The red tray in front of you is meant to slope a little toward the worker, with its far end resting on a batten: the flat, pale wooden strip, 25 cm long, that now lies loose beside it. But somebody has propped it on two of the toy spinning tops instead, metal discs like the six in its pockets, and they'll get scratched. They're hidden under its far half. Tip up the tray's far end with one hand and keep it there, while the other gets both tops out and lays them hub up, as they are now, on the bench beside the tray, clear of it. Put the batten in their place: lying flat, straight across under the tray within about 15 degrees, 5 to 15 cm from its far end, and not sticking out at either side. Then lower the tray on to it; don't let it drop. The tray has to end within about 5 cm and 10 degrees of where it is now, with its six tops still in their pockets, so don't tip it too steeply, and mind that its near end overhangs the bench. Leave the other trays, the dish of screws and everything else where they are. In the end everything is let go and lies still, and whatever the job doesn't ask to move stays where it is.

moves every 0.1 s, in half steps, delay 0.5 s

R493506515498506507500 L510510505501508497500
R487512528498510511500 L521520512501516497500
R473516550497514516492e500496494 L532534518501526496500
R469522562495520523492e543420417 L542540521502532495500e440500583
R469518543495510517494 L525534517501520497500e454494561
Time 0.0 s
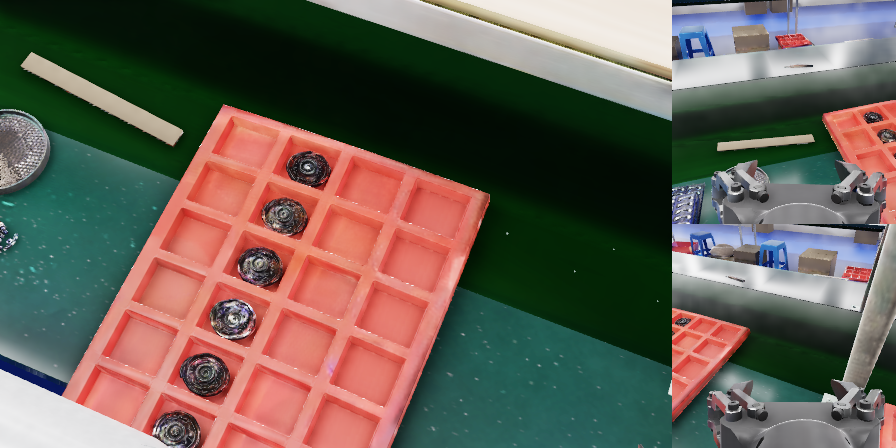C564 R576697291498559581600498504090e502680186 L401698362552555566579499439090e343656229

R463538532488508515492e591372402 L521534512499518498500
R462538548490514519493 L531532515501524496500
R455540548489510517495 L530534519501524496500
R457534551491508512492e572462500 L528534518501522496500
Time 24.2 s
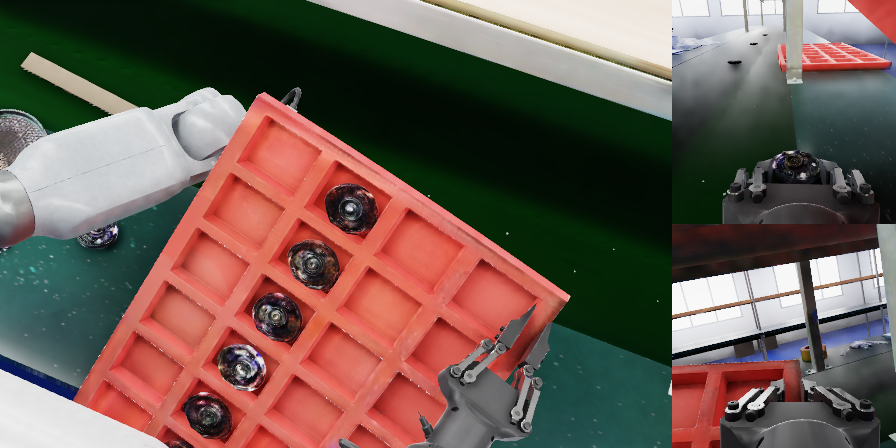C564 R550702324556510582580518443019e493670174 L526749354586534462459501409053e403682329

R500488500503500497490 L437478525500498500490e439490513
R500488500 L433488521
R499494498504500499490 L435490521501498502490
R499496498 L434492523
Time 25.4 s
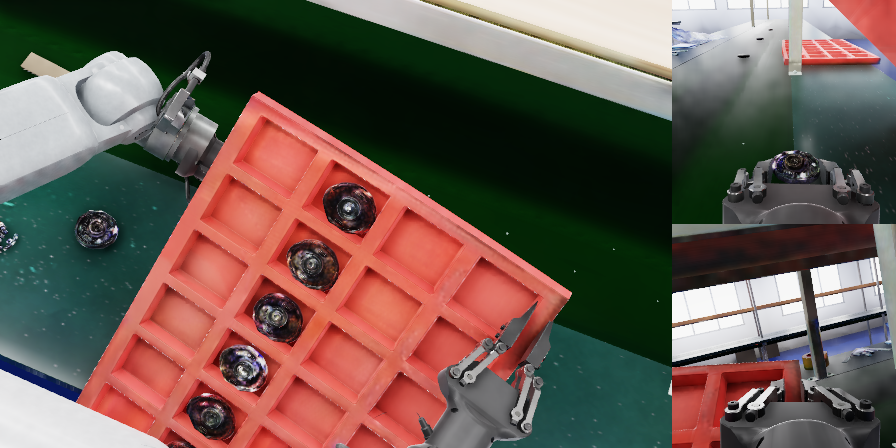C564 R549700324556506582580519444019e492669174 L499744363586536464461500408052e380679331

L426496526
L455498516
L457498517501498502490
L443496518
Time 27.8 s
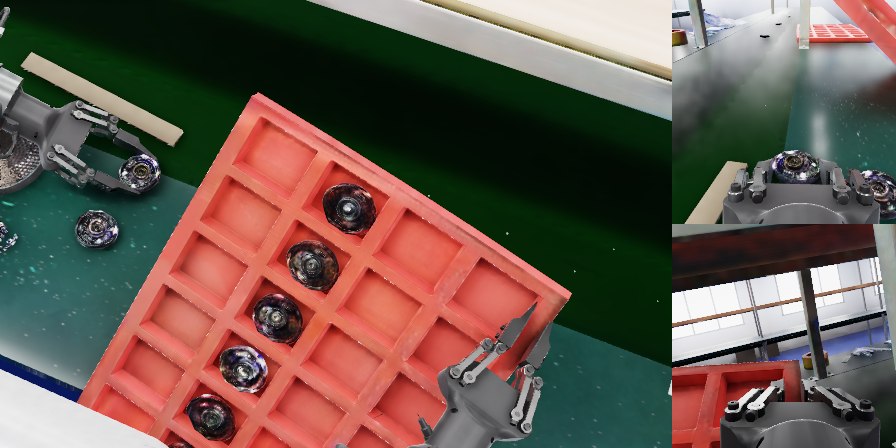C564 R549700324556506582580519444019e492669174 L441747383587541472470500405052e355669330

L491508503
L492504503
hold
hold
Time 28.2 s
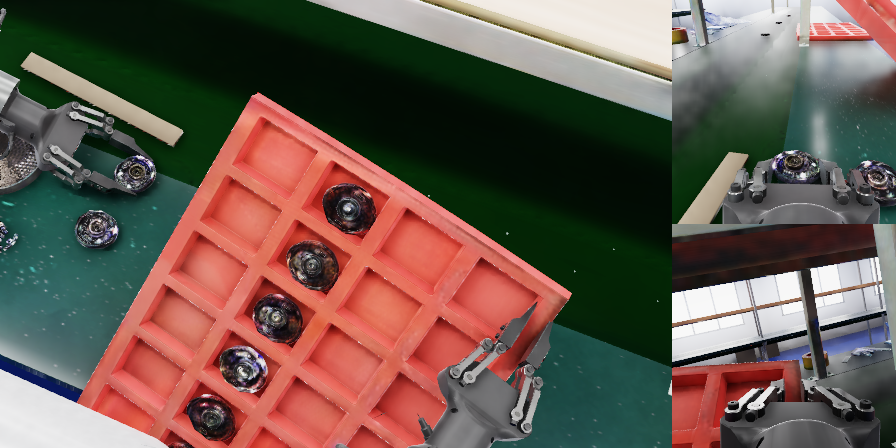C564 R549700324556506582580519444019e492669174 L440748383587540472470500405052e356669331

hold
L503498501500500500514
L502498499500500500514
L501498502500500500512
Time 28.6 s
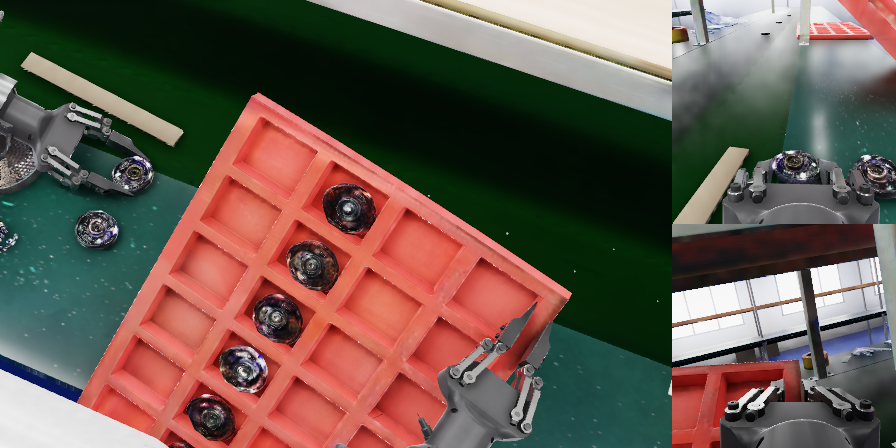C564 R549700324556506582580519444019e492669174 L438749384587540472470500405052e357668332

hold
hold
hold
hold
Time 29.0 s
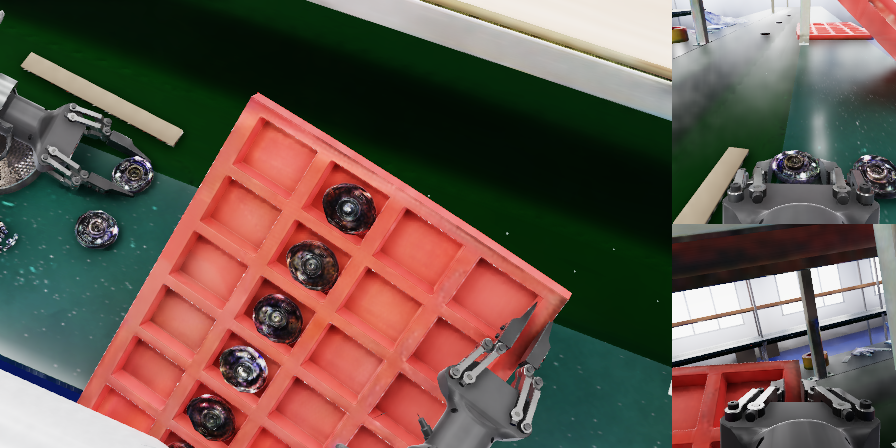C564 R549700324556506582580519444019e492669174 L438749384587540472470500405057e357668332

L500480500
L500462500
L490458519505504509500
L483466536508508516500
L478478559512512521496
L474496564513514525500
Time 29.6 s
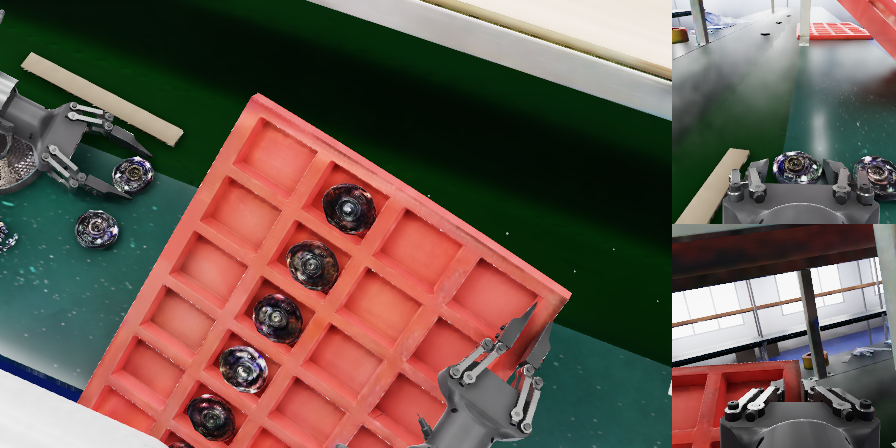C564 R549700324556506582580519444019e492669174 L439749384587540472470500405065e356667332

L472504569514512527493
L471506568512512528495e543462557
L483502542508506516500e527470539
L484504538507506514500
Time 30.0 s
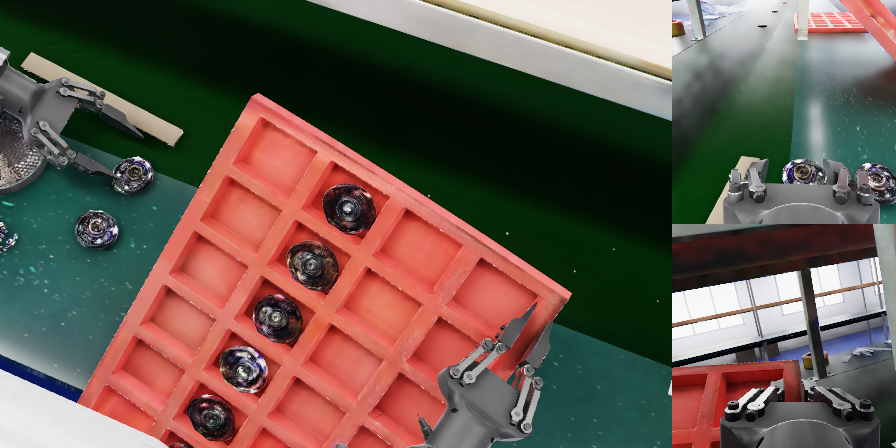C564 R549700324556506582580519444019e492669174 L436742389582549470466501406064e354662335

L477510536506508517500
L486500543508508516500
L490502527506504511500
L488506519503502509495
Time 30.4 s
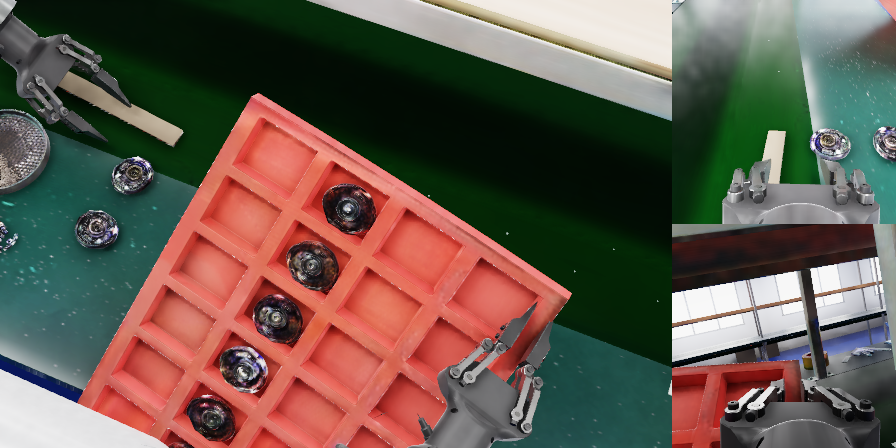C564 R549700324556506582580519444019e492669174 L431743401570564469458502409058e361657345

L486512515503502509495e514484516
L493510515505502507500e514482516
L489512510505504507500
L493510509503502508500
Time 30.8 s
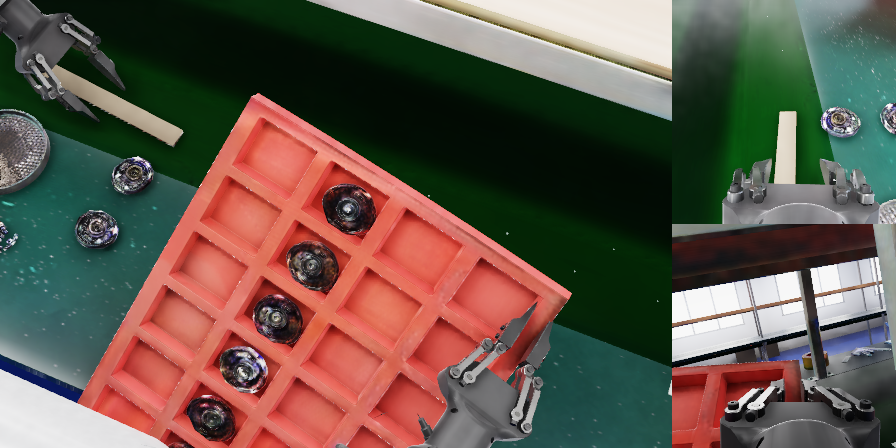C564 R549700324556506582580519444019e492669174 L427743408561573469453501412058e367653350

L495506510502502506500
L495504510504502505500
L493506509
L496506506501502504500
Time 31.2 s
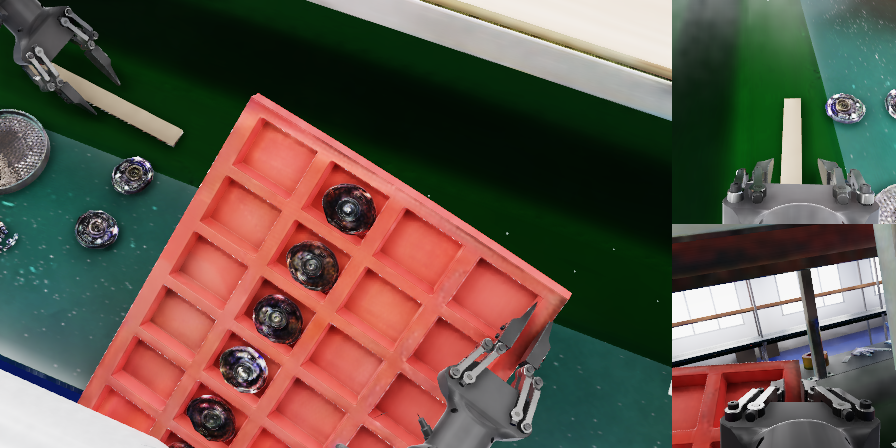C564 R549700324556506582580519444019e492669174 L425745411556577470452501412053e369650353

L497504503
Le499492504
hold
L496502501
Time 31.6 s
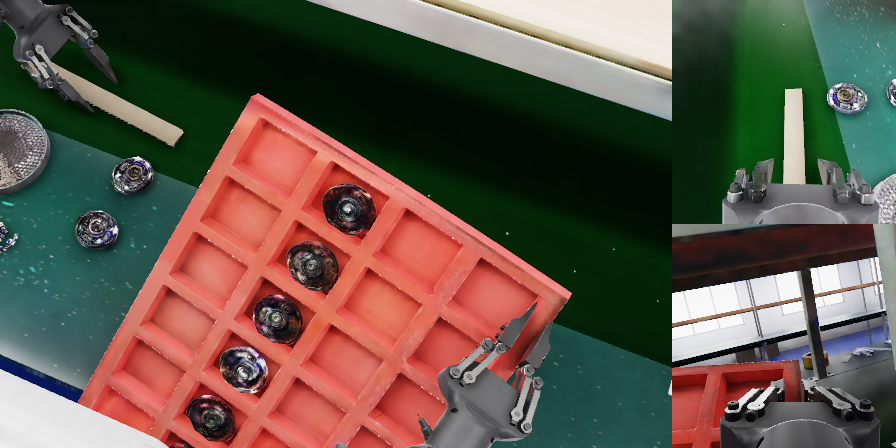C564 R549700324556506582580519444019e492669174 L423747413553580471451501413053e371650354

hold
hold
hold
hold
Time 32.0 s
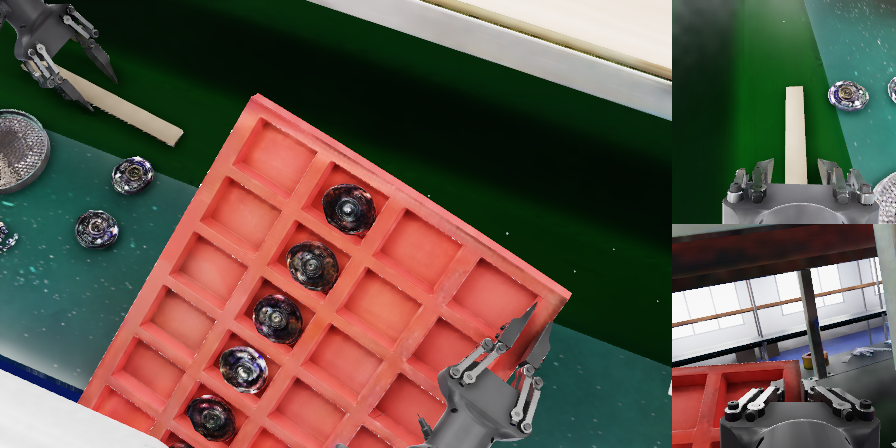C564 R549700324556506582580519444019e492669174 L423747413552580470450500413053e373649355

hold
hold
L500506500
L498514501
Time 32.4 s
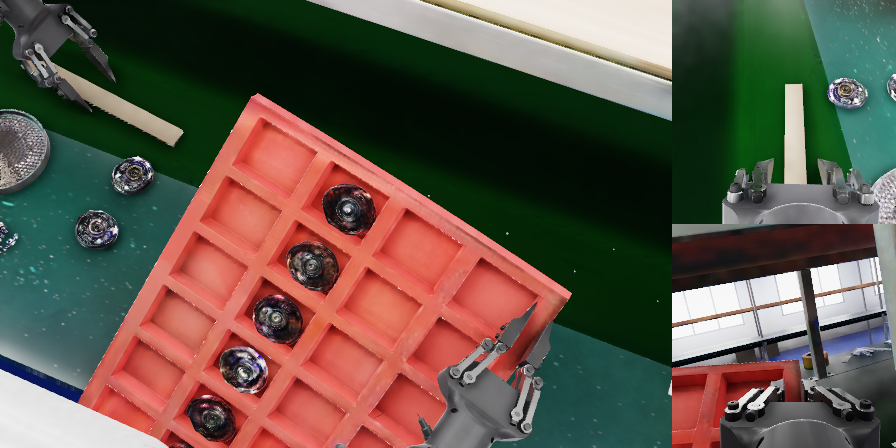C564 R549700324556506582580519444019e492669174 L422747413551581471450500413053e373649355

L498516501500500500494
L497514499501500502493
L497510499501500502460
L499506496498500501460
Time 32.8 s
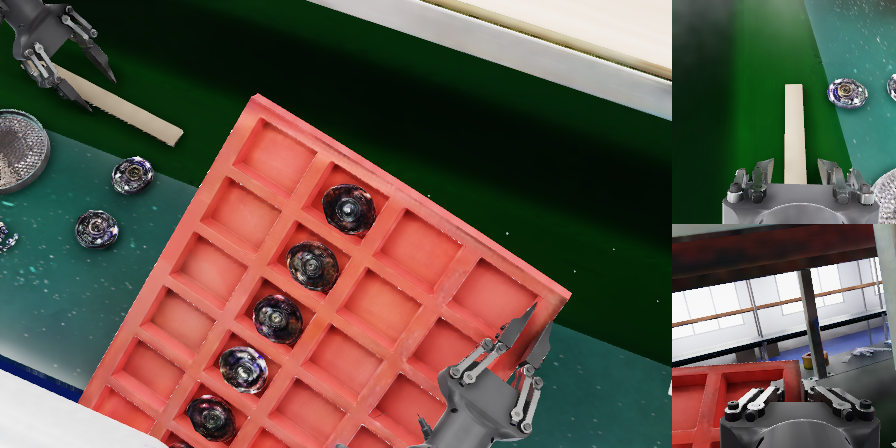C564 R549700324556506582580519444019e492669174 L423748413551581471450500413053e373649355

L499504498498500501463
L499502498500500500477
L499502498500500500477
L499502496500500500477
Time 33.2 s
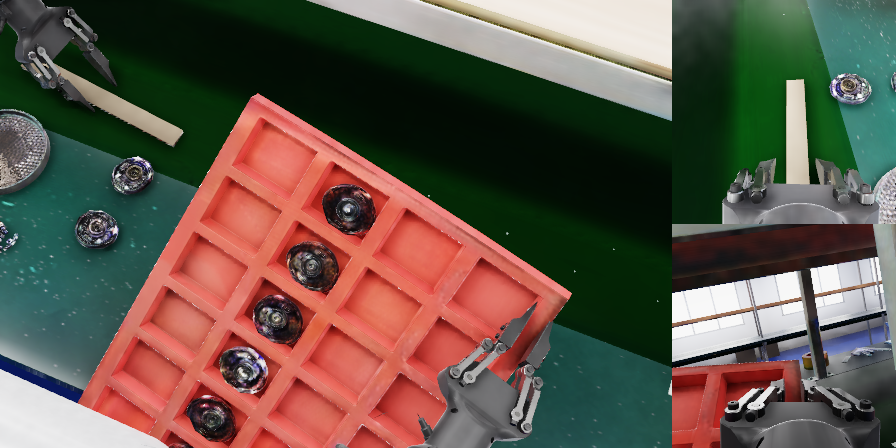C564 R549700324556506582580519444019e492669174 L423750414551581471450501414043e375649355

L502482495
L508464493
L536468483499500498490
L564482471501498496490
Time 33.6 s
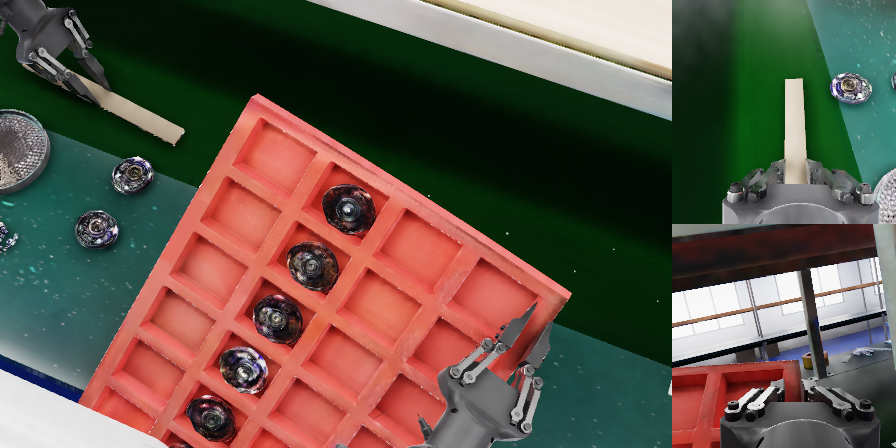C564 R549700324556506582580519444019e492669174 L423750414551581471450501414024e375649355

L568494463
L563496461499500496490e481494494
L565496462499498496490e489496498
L563496463
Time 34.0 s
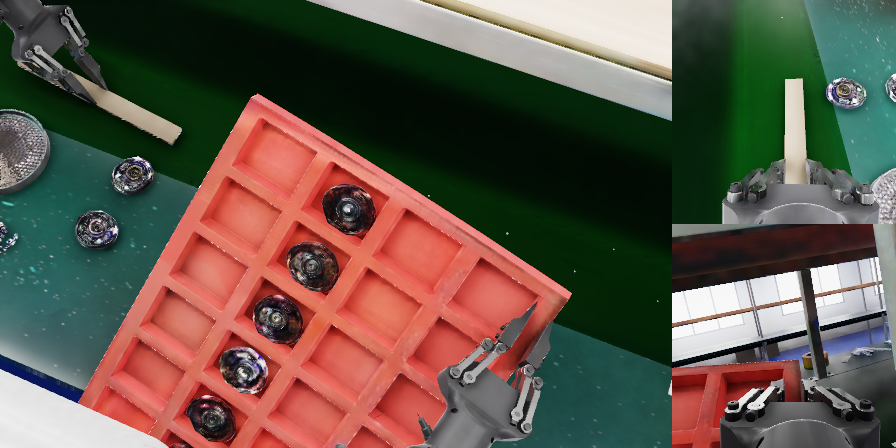C564 R549700324556506582580519444019e492669174 L423747413551581471451500413024e370648354

L563496463499498496490
L566498460
L564498460499498496490
L567496461
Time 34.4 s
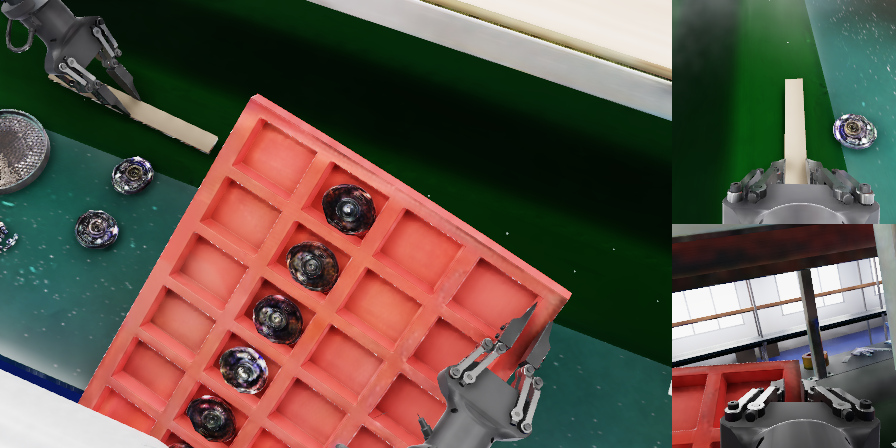C564 R549700324556506582580519444019e492669174 L436745406553580472453501412024e366648352

L568496459499498496490
L568496459499498496490
L566496460499498496490
L571494460498498494490
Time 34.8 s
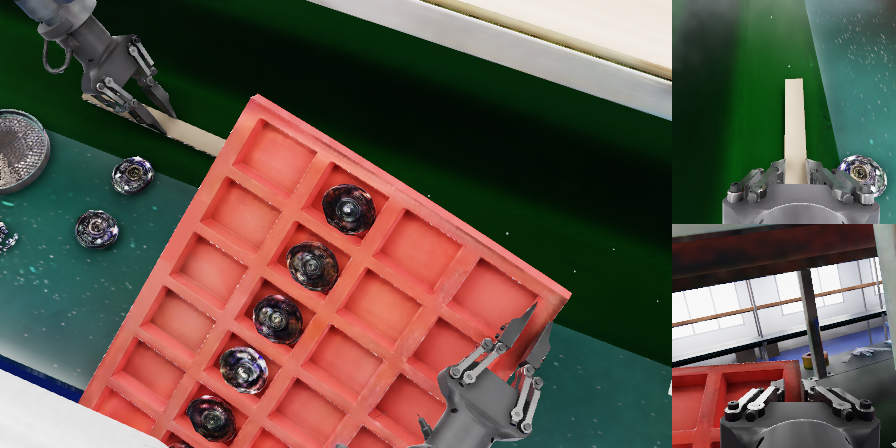C564 R549700324556506582580519444019e492669174 L448745400555579473455500411024e365649352

L569494461e516526490
L567496461499498496490e518528490
L571496460
L569496461499498496490
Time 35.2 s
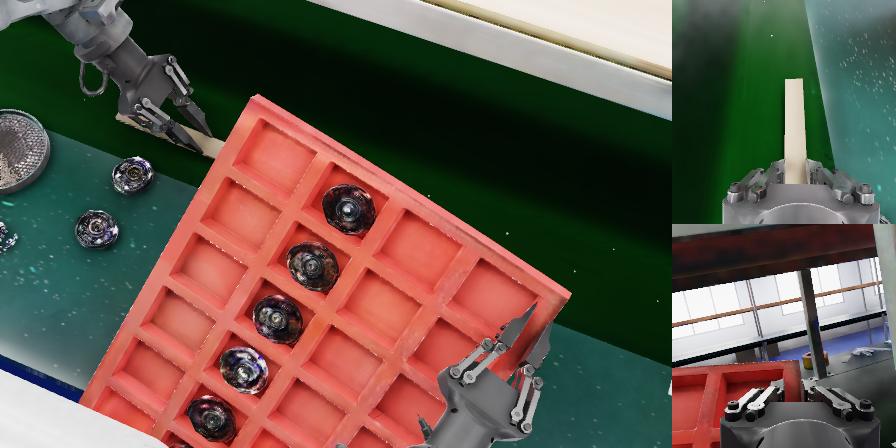C564 R549700324556506582580519444019e492669174 L460745392557578473457500410024e366651351

L567500461
L562504465
L557504469
L541504477
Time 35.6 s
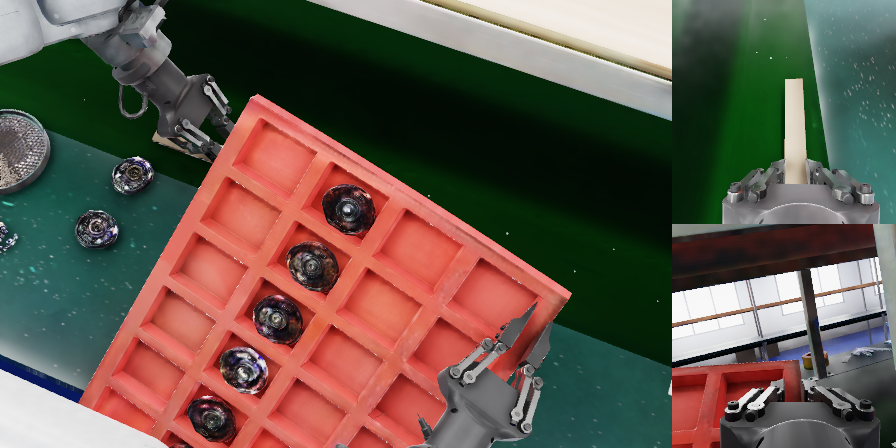C564 R549700324556506582580519444019e492669174 L473745385559577474459500409024e370655350

L530508483e516518492
L524512485e516518490
L524510485
L519508493
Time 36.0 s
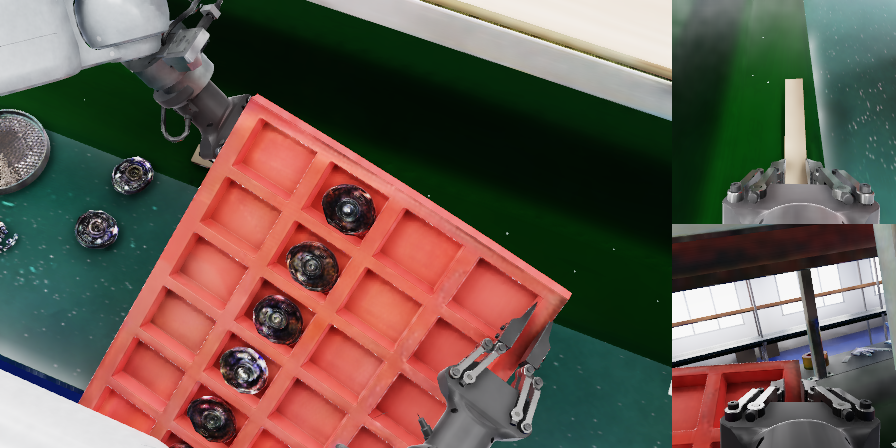C564 R549700324556506582580519444019e492669174 L486745379560576474460500408024e375659350

L515506495
L513506493
L511506494
L511506494
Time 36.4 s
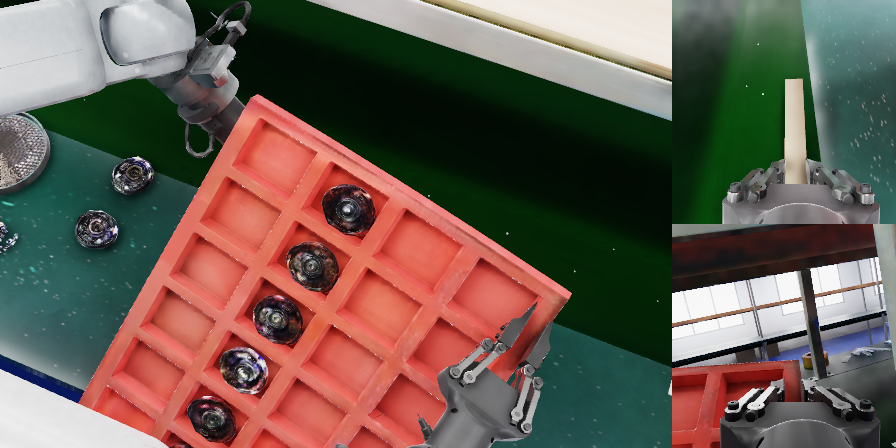C564 R549700324556506582580519444019e492669174 L492747375560576474459500409024e379661349

L511506494
L510506492
L506504494
L501504497
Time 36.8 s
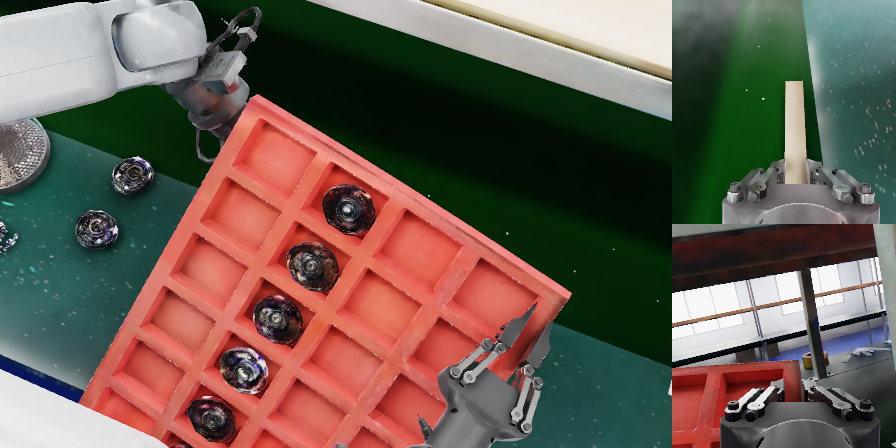C564 R549700324556506582580519444019e492669174 L495748374560575474459501409025e381662349

hold
hold
hold
hold
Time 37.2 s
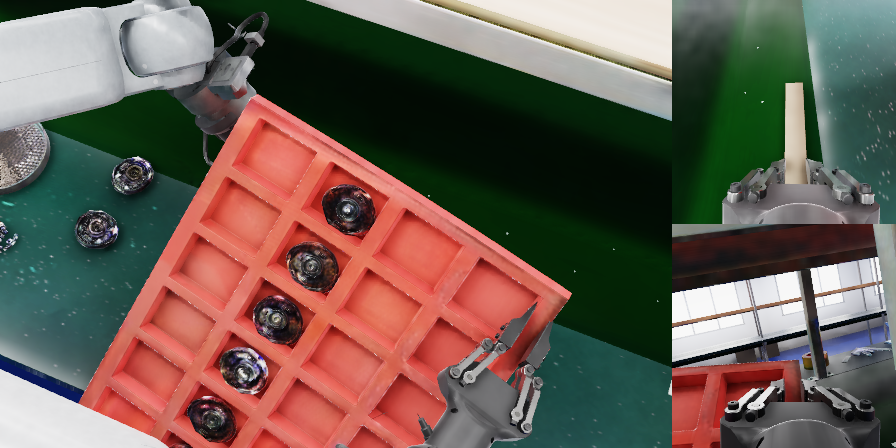C564 R549700324556506582580519444019e492669174 L497749373560575474459501409025e383663348

L501500497500498500519
L501500497500498500519
L499500498500500500516
L499498503500500500505
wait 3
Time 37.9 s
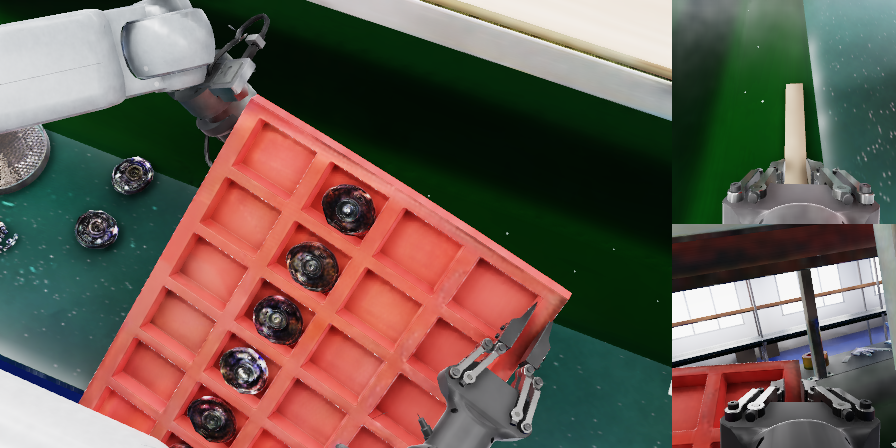C564 R549700324556506582580519444019e492669174 L497750373560576474460501408032e383663348

L484486508
L467472516
L449468524498498494506
L443470524497498491506
L438480522497496492500
L441482519497496491508
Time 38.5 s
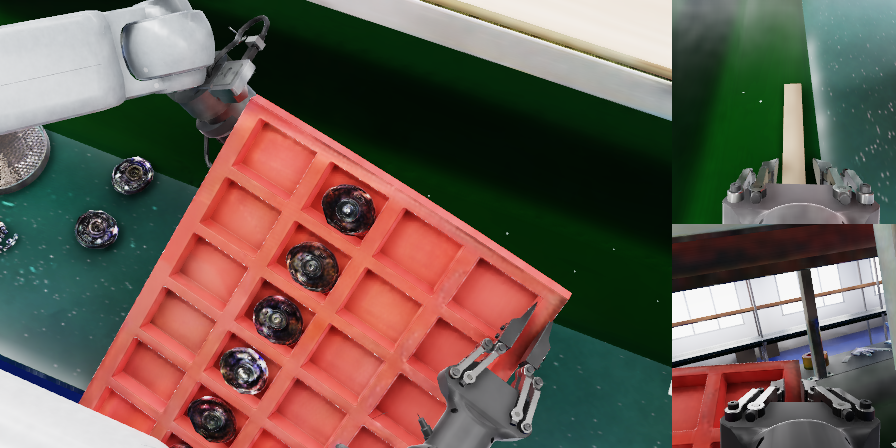C564 R549700324556506582580519444019e492669174 L496750373560575474460500409042e382663348

L440480517496498489507
L434484523497496491505
L435482525497496491507e458500479
L434482523494496489506e462502477
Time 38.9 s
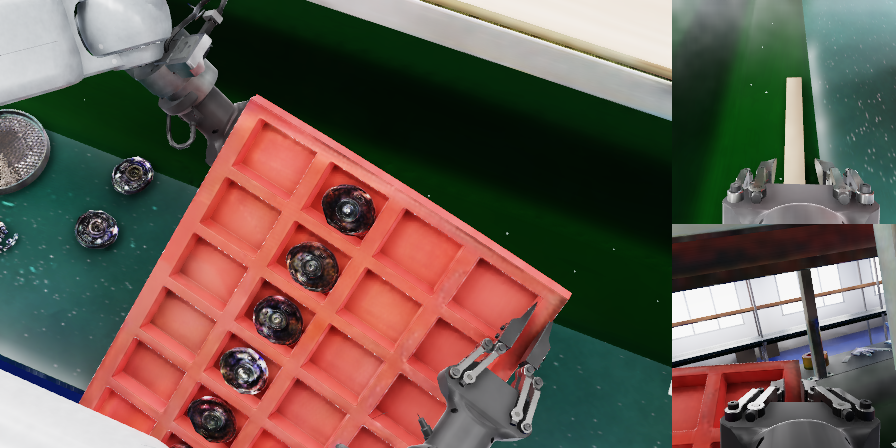C564 R549700324556506582580519444019e492669174 L486744378563573474461501408047e373660348

L435484525494496489505
L431484527497496491508
L437484525497496491507
L446488521495496493505
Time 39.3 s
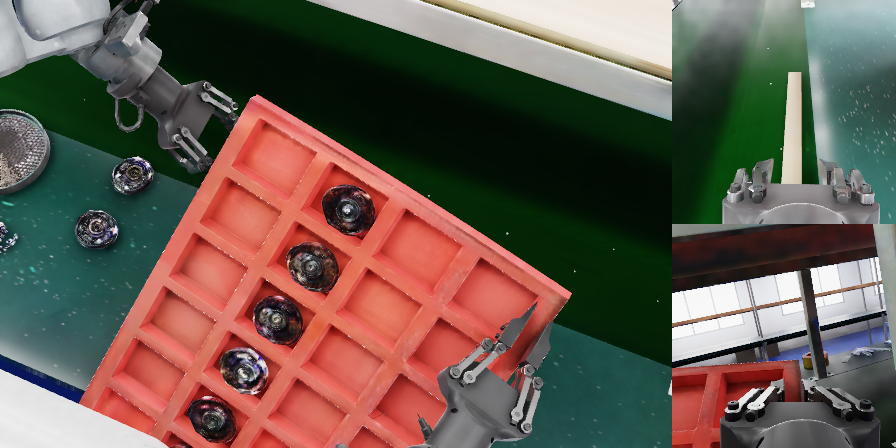C564 R549700324556506582580519444019e492669174 L473740382569567474463501407054e363658345

L459492517496496495500
L466494512498496494505
L471496508499498496505
L477498506
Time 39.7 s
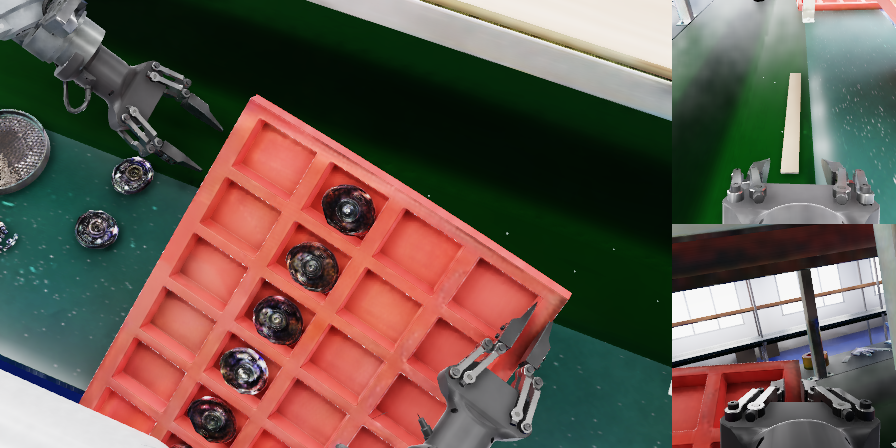C564 R549700324556506582580519444019e492669174 L461735387575561473465501406063e356657342

L483496506499500496500
L486496507
L486498507
L489498504499498498500
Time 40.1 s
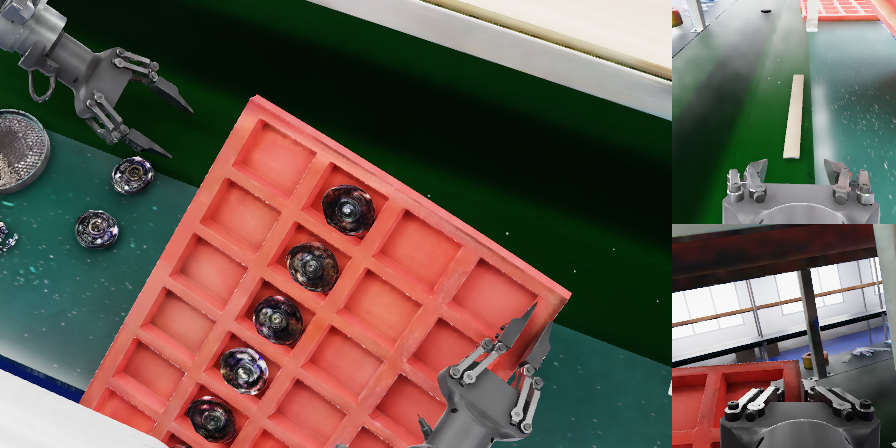C564 R549700324556506582580519444019e492669174 L452733390578557473467501406068e352656340

L489496504
L488498502
L492498501
L496500501
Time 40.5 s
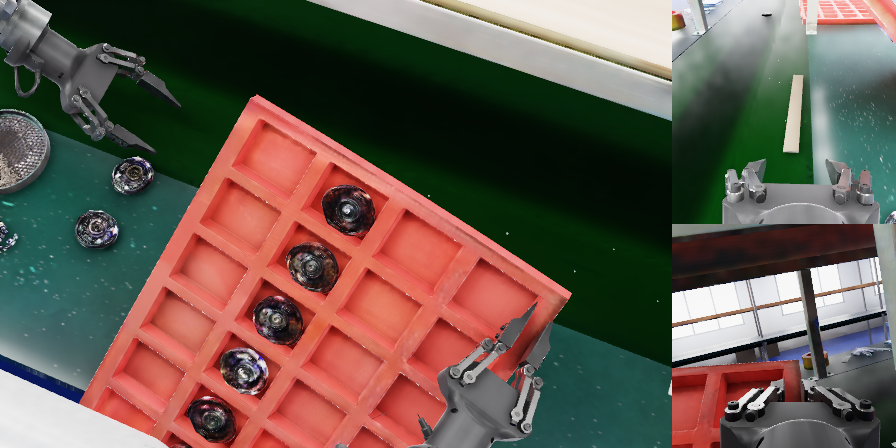C564 R549700324556506582580519444019e492669174 L449733391579556473467501406070e351655340

hold
hold
hold
hold
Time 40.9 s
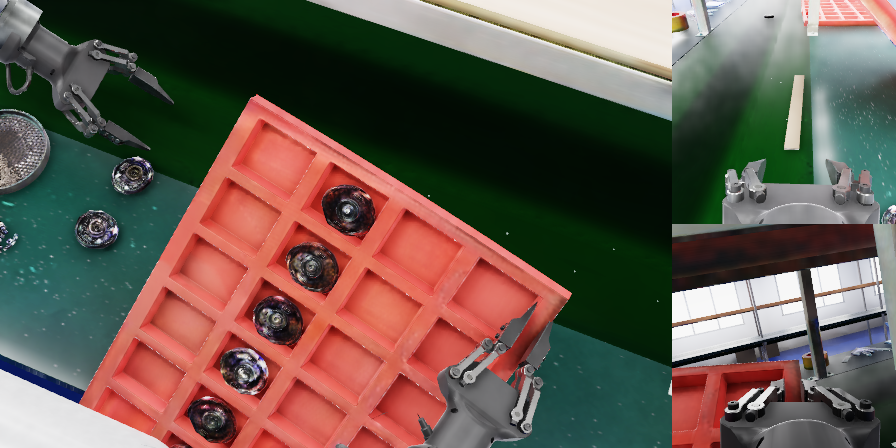C564 R549700324556506582580519444019e492669174 L447732392579555474468501405070e351655339

R498496505499498498490
R494490513
R491482522499494496490
R489476529500494494490
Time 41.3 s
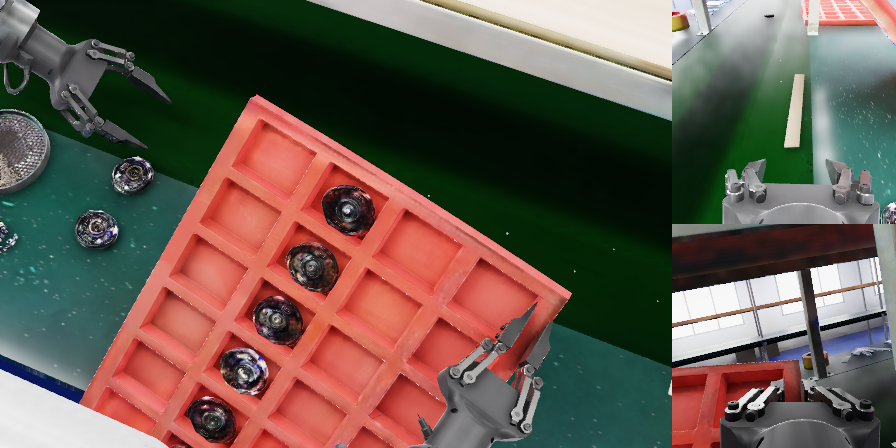C564 R549700324556506582580519444019e492669174 L446732392579555474468501405070e350655339

R488478543496492495490
R487484553492492496490
R489484565490490495490
R489490572488490496490
R491496575489490498490
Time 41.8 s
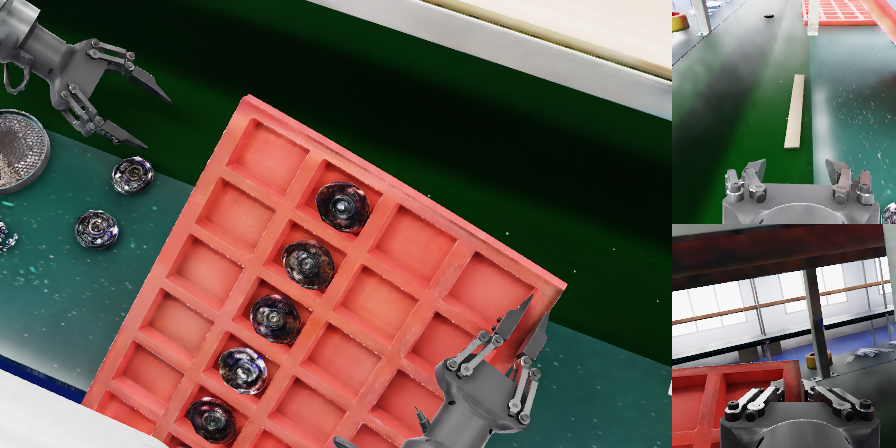C564 R548698326555506584582517445019e493670175 L447732392579555474468501405070e350655339

R493502577487490498490e507550563
R496502554491494499490e498536547
R501508551492496501490
R498526560486494503490
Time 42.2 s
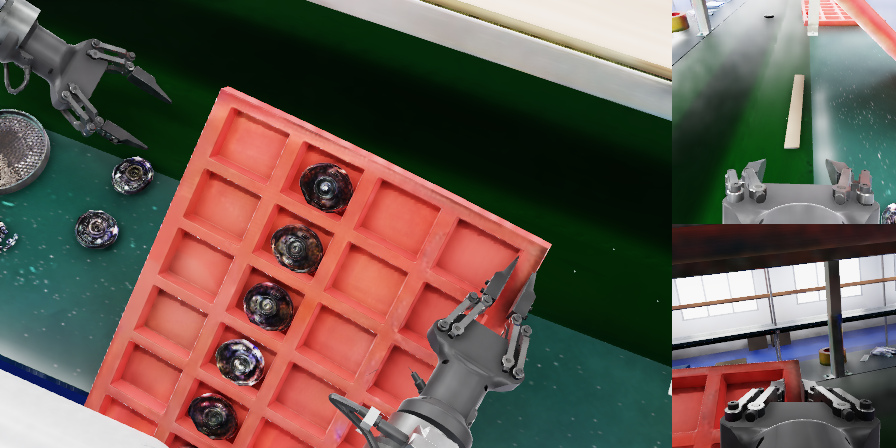C564 R545698337549512586586511449019e496675180 L447732392579555474468501405070e350655339

R498520554488494502490
R497522552488494502490
R499536556484494503490
R498530549486496503490e502528559
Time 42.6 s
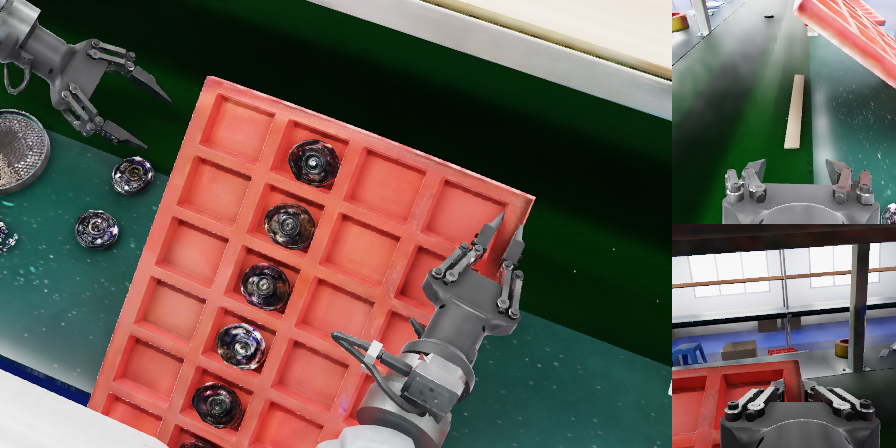C564 R544700349544520587588506454019e499683190 L447732392579555474468501405070e350655339

R501534544487496505490e497524556
R503548544485496505490
R506542536487498505490
R508546529487500505490
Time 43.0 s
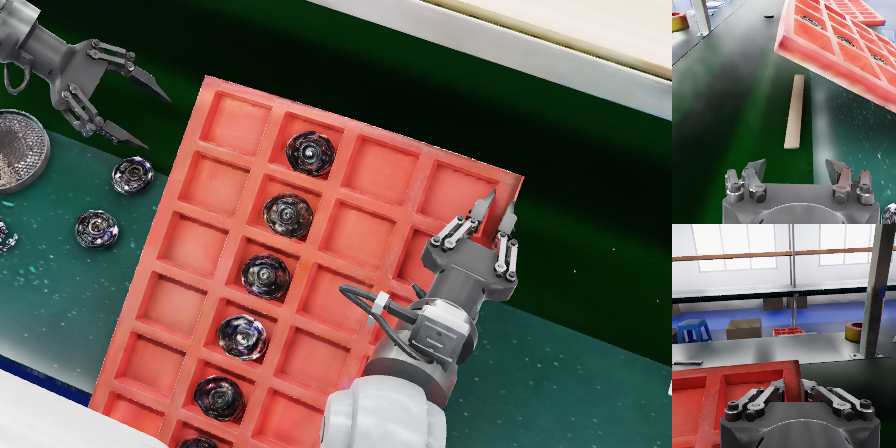C564 R543707358540531586590503457019e501689200 L447732392579555474468501405070e350655339

R509558526484500508490
R509546520487500505490
R509546518487500505490
R509558518484500508490
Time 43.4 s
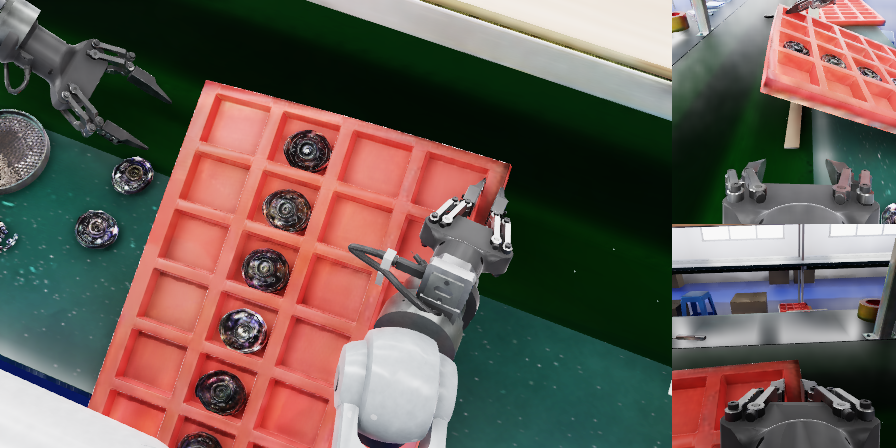C564 R543716366536542583592501460019e502693211 L447732392579555474468501405070e350655339

R505544513489500506490
R504536511491502503490
R505540509489502504490e518502527
R504538511489500504490e522502526
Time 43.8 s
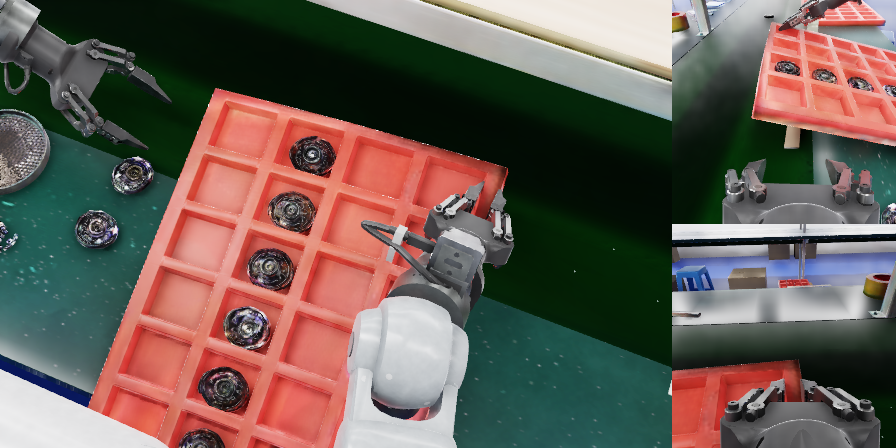C564 R544726370534551579592500460019e504696219 L447732392579555474468501405070e350655339

R505530509491498503490
R505526507492500503490
R503524503494500502490
R503520503494500502490
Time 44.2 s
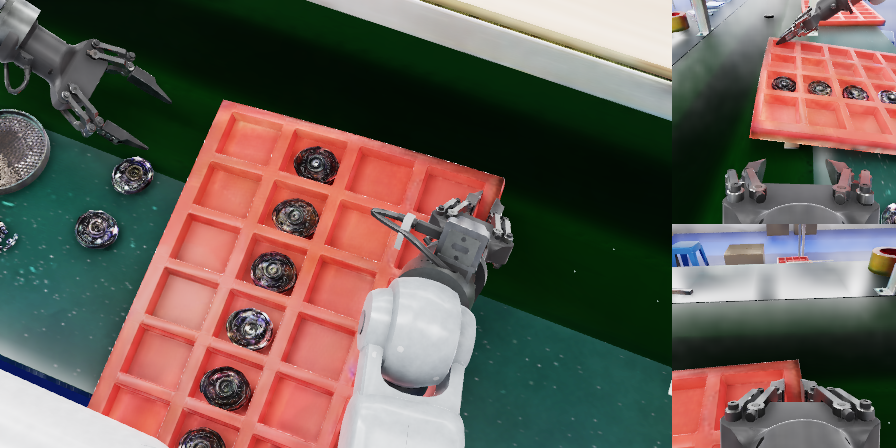C564 R545735372532560573591501459019e504697224 L447732392579555474468501405070e350655339

R503514503
R501510504e515498505
R501512502498500501490e517498505
R501512502496500499490
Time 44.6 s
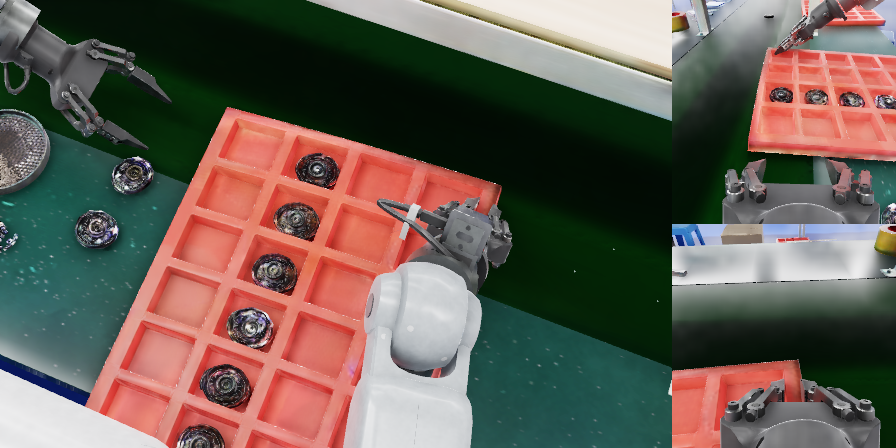C564 R545742373531565570591500460019e507697228 L447732392579555474468501405070e350655339

R503512501
R501512502496500501490
R501508502
hold
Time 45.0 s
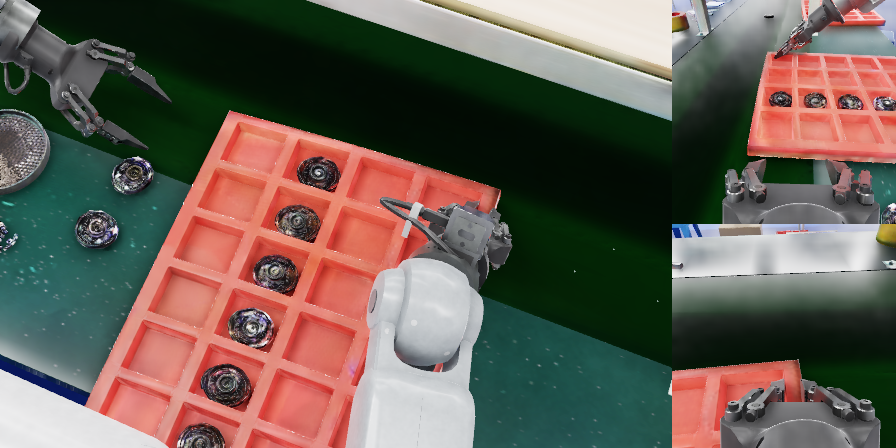C564 R545744374530567568591501459019e508697230 L447732392579555474468501405070e350655339

hold
hold
hold
hold
